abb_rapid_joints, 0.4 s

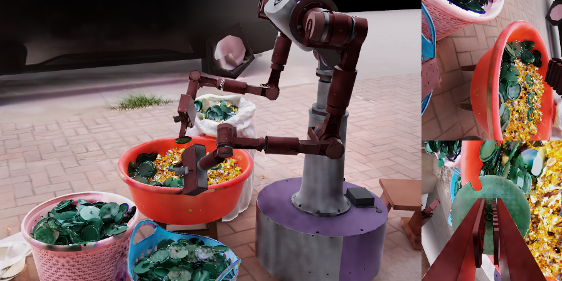R joints 149 -93 -80 -87 37 89 11, 453 -138 587, 25 63 -73, -21 -70 -68, 5. L joints 37 95 -89 -88 -40 63 -5, 489 228 547, 50 -64 -59, -1 -68 73, 92. Camera 541 1834 1284, -10 -93 -34, -99 11 0
T_ROB_R: MoveAbsJ [148.7,-92.9,-80.3,-86.7,37.0,88.7,10.8], vmax, fine, tool0;
T_ROB_R: g_MoveTo 5.2;
T_ROB_L: MoveAbsJ [37.3,95.5,-89.0,-88.0,-39.6,62.7,-4.7], vmax, fine, tool0;
T_ROB_L: g_MoveTo 91.9;

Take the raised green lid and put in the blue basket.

T_ROB_R: MoveAbsJ [145.5,-99.0,-76.6,-86.0,48.4,86.7,8.0], vmax, fine, tool0;
T_ROB_R: g_MoveTo 0.0;
T_ROB_L: MoveAbsJ [41.4,97.9,-88.9,-93.0,-52.7,62.4,-6.0], vmax, fine, tool0;
T_ROB_L: g_MoveTo 92.0;
